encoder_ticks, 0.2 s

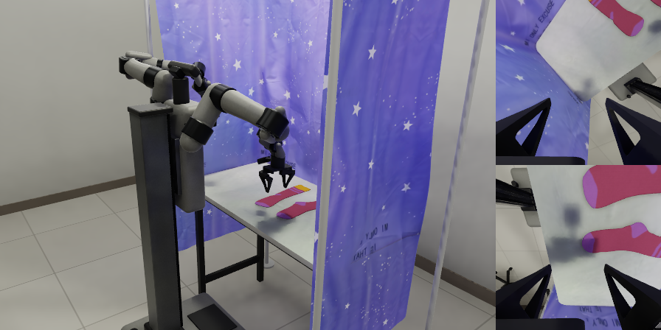R joints -54 74 -75 -141 -6 57 -58, 298 -180 137, -3 0 -100, 100 1 -3, 89. L joints -93 96 -76 -142 72 68 -9, 284 252 331, 33 0 -94, -64 -73 -23, 89. Camera -733 -1428 823, 55 76 -34, 81 -58 0
1439,2887,1199,442,1982,2697,1387,89,989,3135,1183,435,2873,2818,1944,89

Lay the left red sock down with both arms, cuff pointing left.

1441,2880,1197,442,1979,2703,1391,89,988,3130,1171,414,2886,2816,2001,89
